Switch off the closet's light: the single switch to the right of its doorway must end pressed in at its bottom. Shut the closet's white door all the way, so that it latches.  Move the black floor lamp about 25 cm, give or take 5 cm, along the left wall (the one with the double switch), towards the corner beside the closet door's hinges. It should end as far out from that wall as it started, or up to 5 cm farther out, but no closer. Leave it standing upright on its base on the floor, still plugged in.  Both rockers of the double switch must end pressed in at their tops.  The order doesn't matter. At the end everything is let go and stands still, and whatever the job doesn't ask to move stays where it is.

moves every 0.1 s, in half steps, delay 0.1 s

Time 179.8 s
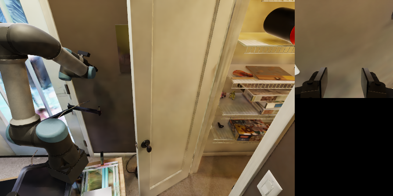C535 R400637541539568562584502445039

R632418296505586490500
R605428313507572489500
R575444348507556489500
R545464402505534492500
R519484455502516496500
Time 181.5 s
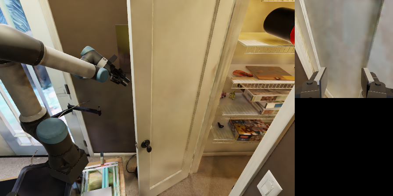C535 R471629470576560476470499405039

R589518400499548494500
R540508454498522497500
R511502491
hold
hold
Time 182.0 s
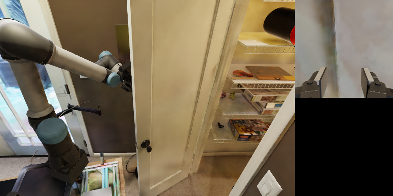C535 R486632454568557454445500417039

hold
R506502494500502500461
R509502485500504500461
R515500474500502500463
R515500472500498500479
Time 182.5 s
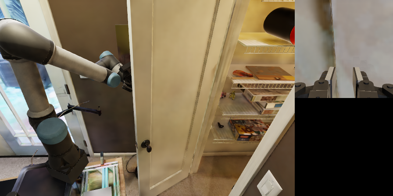C535 R487632452568557454443500418013

R511500479500498500495
R509500480500498500500
R511500477500498500500
R511498477
R513498475503496501499
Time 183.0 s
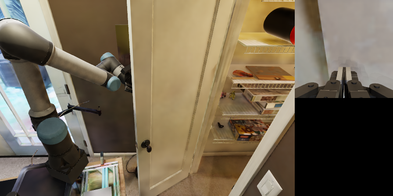C535 R490633447568557454445499417001

R513498475
R516500469500496500499
R517498471500496500499
R517498471
R517500471500496500499
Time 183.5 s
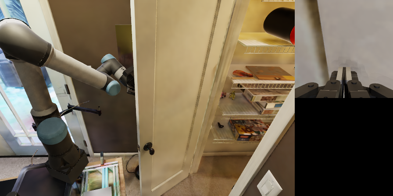C535 R494632441570557457447500415001

R516500469500496500499
R514500473
R515500474500496500499
R516500476
R520500471500496500499
